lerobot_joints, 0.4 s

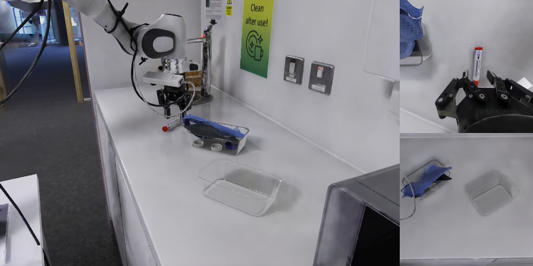R joints 12 25 2 -103 0 128 -22, 631 151 28, 0 0 -100, -58 81 0, 58. Camera 240 -804 417, 42 82 -40, 89 -45 0
{"j1.pos": 11.5, "j2.pos": 24.9, "j3.pos": 2.2, "j4.pos": -102.8, "j5.pos": -0.3, "j6.pos": 127.9, "j7.pos": -22.4, "grip.pos": 65}

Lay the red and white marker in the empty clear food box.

{"j1.pos": 11.2, "j2.pos": 24.8, "j3.pos": 2.2, "j4.pos": -104.7, "j5.pos": 0.0, "j6.pos": 130.1, "j7.pos": -22.6, "grip.pos": 66}
